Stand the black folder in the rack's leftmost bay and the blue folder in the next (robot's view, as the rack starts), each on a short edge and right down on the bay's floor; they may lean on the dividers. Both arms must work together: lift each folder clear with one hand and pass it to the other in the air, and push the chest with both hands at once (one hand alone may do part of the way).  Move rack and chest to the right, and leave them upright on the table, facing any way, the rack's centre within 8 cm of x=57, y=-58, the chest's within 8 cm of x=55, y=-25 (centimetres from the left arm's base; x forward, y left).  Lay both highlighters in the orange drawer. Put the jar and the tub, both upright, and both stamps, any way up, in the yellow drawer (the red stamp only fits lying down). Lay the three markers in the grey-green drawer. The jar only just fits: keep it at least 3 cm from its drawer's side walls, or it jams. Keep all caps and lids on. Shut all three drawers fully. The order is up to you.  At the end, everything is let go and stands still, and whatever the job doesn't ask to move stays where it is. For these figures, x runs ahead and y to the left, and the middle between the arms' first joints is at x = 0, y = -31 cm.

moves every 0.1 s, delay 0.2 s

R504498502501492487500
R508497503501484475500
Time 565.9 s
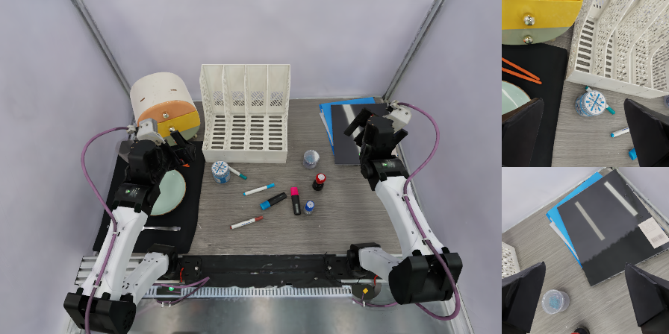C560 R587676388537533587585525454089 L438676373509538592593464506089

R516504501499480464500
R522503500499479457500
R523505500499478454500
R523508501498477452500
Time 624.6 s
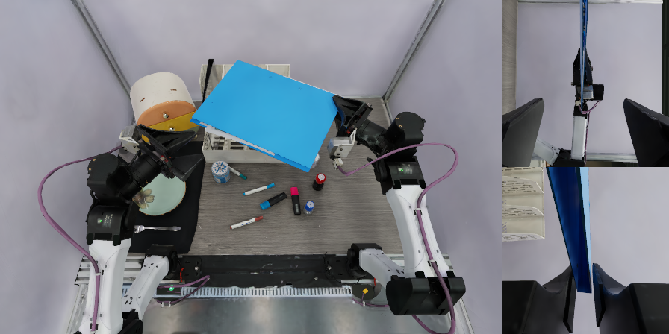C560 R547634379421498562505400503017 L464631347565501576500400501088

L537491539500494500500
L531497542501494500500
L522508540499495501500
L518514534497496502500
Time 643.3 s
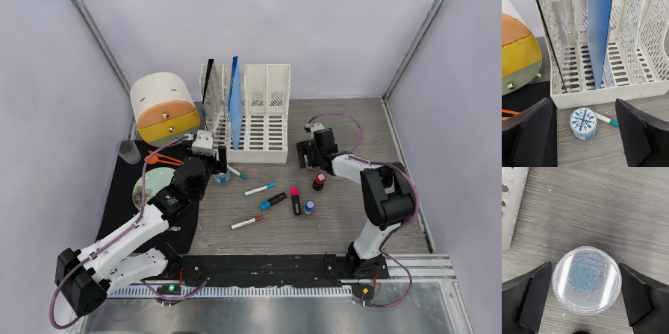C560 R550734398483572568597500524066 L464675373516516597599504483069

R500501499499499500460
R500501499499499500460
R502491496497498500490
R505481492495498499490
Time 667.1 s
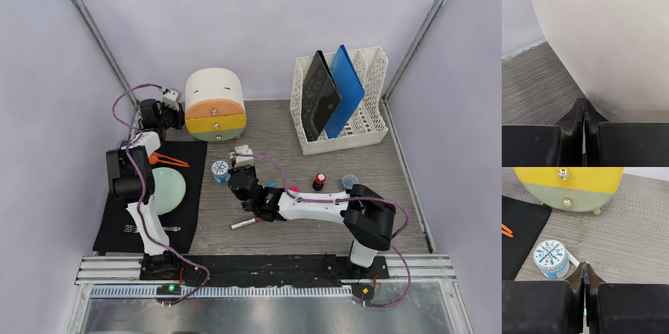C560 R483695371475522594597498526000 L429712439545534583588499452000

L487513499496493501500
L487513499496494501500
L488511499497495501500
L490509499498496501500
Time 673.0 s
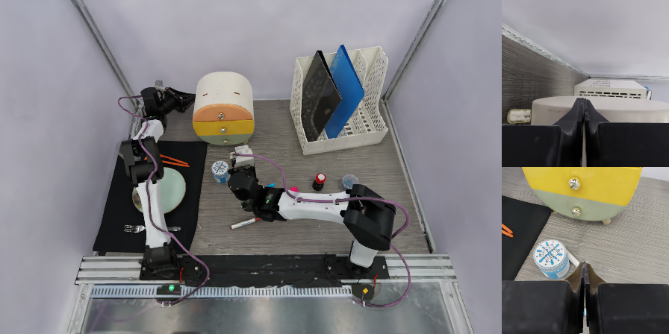C560 R483695371475522594597498526000 L436708463561515578520402504000

L509495496504493501500
L510500483502490501500
L512506471498490501500
L516494466499494502500
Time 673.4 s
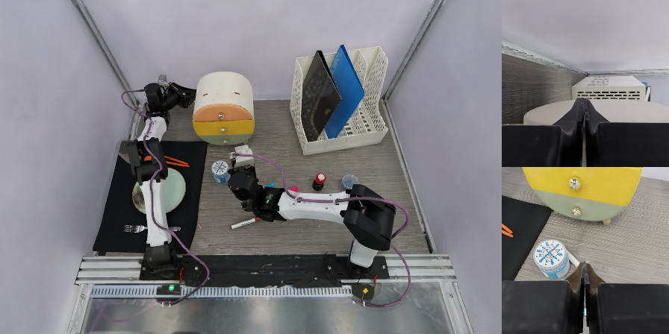C560 R483695371475522594597498526000 L439709465562513578520402501000

L517479478505498502500
L517475488507500502500
L515475498508501502500
L512475500508501502500
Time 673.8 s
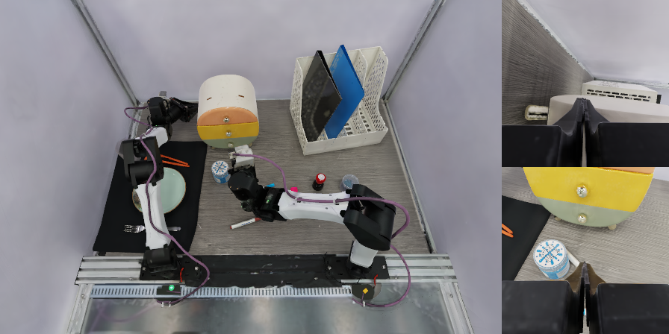C560 R483695371475522594597498526000 L439716456555521581519403512000

L511475499508501502500
L511475499508501502500
L510475499507501502500
L509476500507502501500
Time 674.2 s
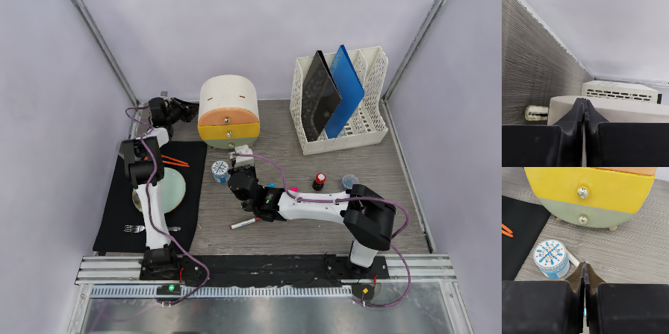C560 R483695371475522594597498526000 L440715455555520581520403511000

L505478501507502501500
L499487501504501501500
L496501501
L495510501
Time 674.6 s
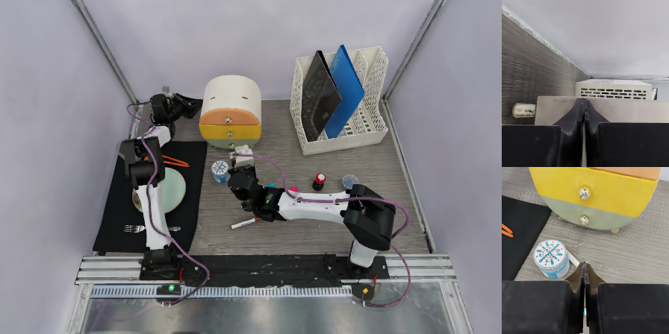C560 R483695371475522594597498526000 L444708455556515581521402504000

L495511502497499500500
L495511502497499500500
L495511502497499500500
L495511501497499500500
L495512501497499500500
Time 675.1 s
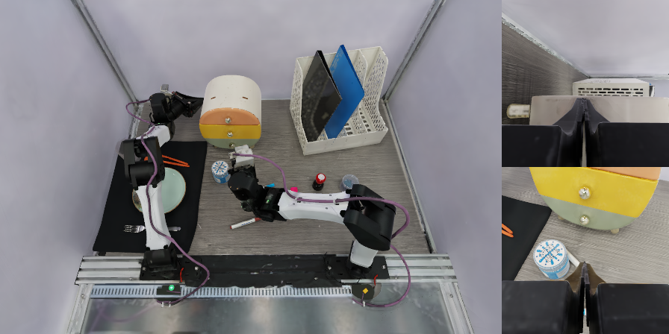C560 R483695371475522594597498526000 L444706455556514581521402502000

L496512501497499500500
L497512501
L498511501
L498511501
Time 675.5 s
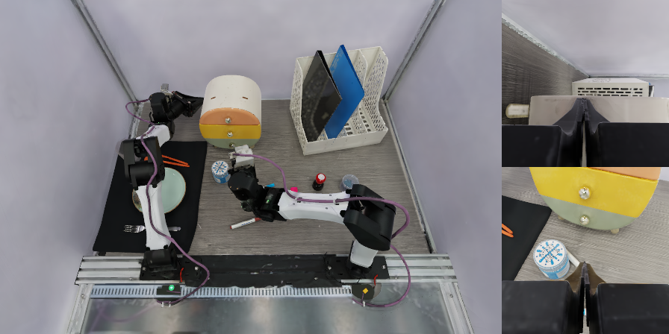C560 R483695371475522594597498526000 L444706455557514581521402502000

L499509501
L499504501
hold
L499497501
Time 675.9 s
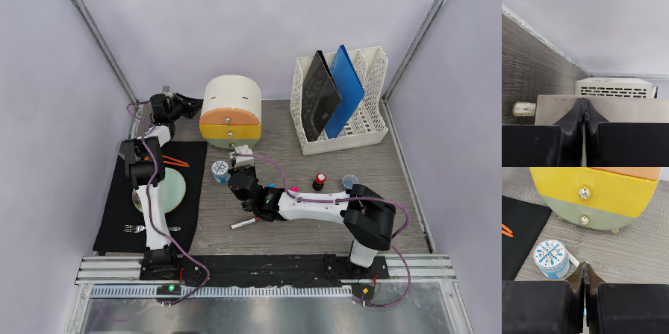C560 R483695371475522594597498526000 L444709455557516581521402505000

L499497501
L514505502497510499500
L528514503492520499500
L528501519498519499500
L524490527504514499500
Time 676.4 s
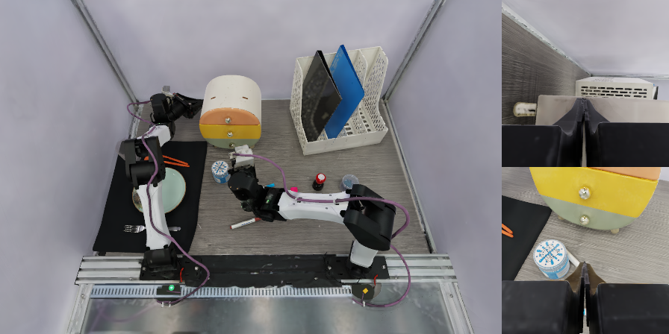C560 R483695371475522594597498526000 L444709457559516579521402504000

L520488517506508499500
L516489505506503500500
L511504483497501500500
L509513471493500499500
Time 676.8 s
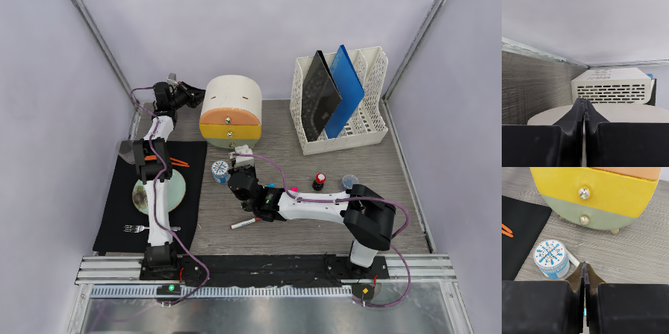C560 R483695371475522594597498526000 L449706465567512573522403495000

L507504474494500499500
L509482483
L511467492506503500500
L512466493507503500500
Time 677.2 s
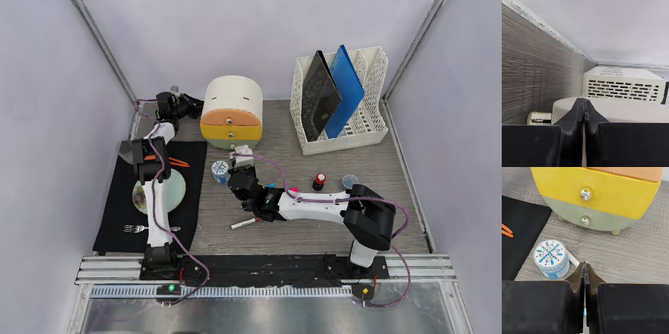C560 R483695371475522594597498526000 L448718460565520573521403508000

L512466493507503500500
L512467494507503500500
L512471496506504499500
L511481496504504499500
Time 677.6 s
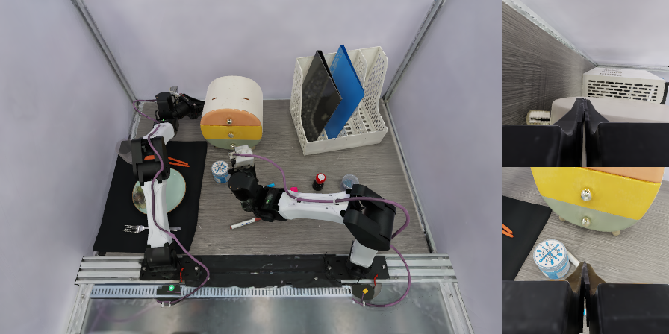C560 R483695371475522594597498526000 L448716459565520574522403507000

L508496496500503499500
L505507497498502499500
L502510498496501499500
L500510499496501499500
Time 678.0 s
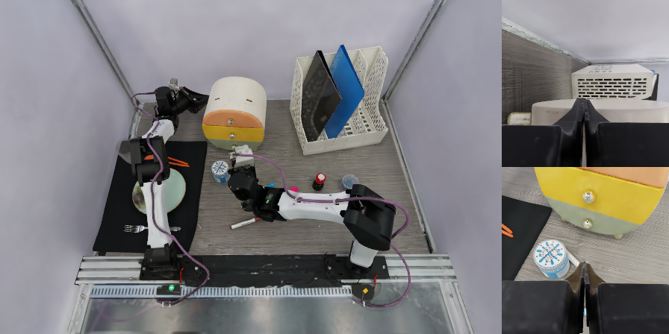C560 R483695371475522594597498526000 L451707458566514573522403499000

L499510499496501499500
L499510499496501499500
L499510499497500499500
L499510500497500500500
L499510500
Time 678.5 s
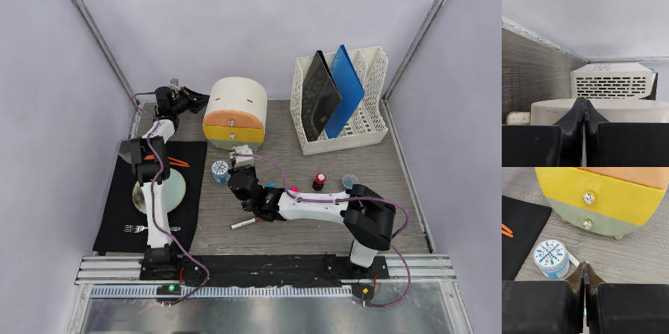C560 R483695371475522594597498526000 L451707458567514573522402499000

L498509500
R493494506507494492500 L491515500497503504500
R485488512513489483500 L484520501498506507500
R481490517518486472500 L479516502501508511500
R480494518520486465500 L475513504504507514500
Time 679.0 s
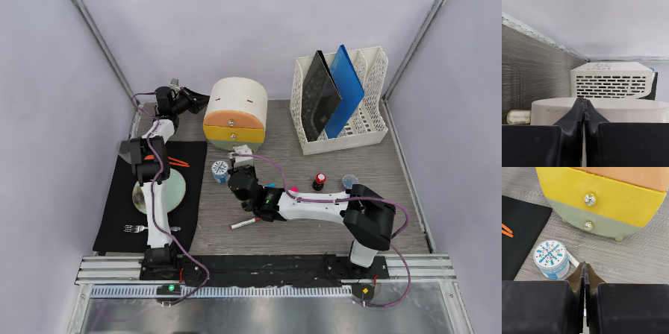C560 R482695371474521594596495528000 L451707458569515571522402500000

R481492521522486462500 L474497503510506517500
R481487522524486462500 L472480504517505520500
R481484522525486463500 L473485499518504523500
R480484522525486462500 L475497495516504524500
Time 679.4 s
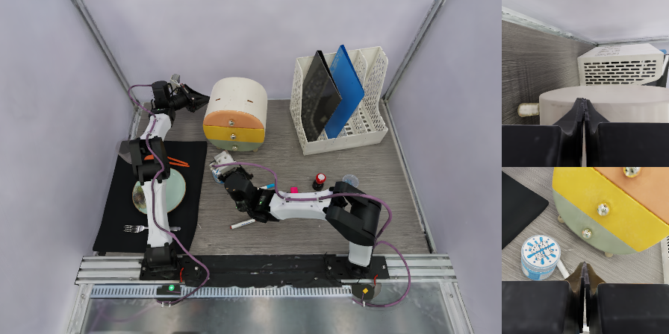C560 R477699375466518592583459538000 L450706457576519562530405492000

R480489521524485460500 L477507490514503525500
R480492521523485458500 L479499489516504526500
R479499522520484457500 L480486491522504528500
R476505524519483456500 L483477493527504529500
